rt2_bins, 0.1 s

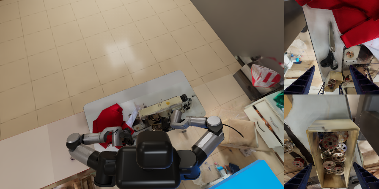R 273 -138 37, 0 23 -97, -100 -2 0, 82. L 190 107 110, 8 -24 -97, 94 34 -1, 70. Camera 45 20 1340, 39 0 -92, -2 -100 -1

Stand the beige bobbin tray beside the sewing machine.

0 128 128 127 128 128 128 52 128 128 128 128 128 128 81
